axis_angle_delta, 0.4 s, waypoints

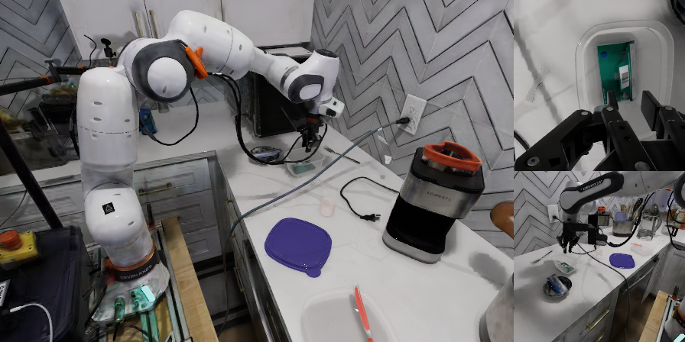R 647 106 117, 3 18 -98, 15 97 18, 30. Camera 120 -563 592, 35 74 -57, 90 -44 -2

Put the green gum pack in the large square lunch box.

position: 1.1 0.8 -0.1; rotation: 0.99 0.09 -0.12 1.9; gripper: 3.0
